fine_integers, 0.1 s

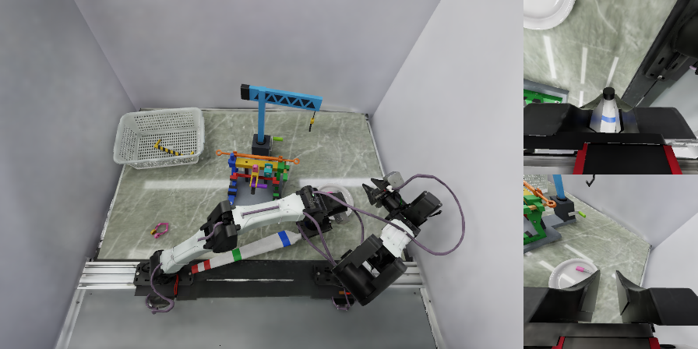R 274 -396 174, 89 44 -12, 46 -84 28, 32. L 119 -172 81, -1 -22 -98, -95 -30 7, 22. Camera -150 -2 952, 50 -2 -86, 0 -100 2
27381,-39593,17442,-21143,-8296,-19994,3249,11945,-17185,8136,23922,-17330,1818,2165

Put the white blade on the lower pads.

27403,-39570,17434,-21152,-8305,-19987,3184,14662,-15449,10688,26069,-14126,2627,0
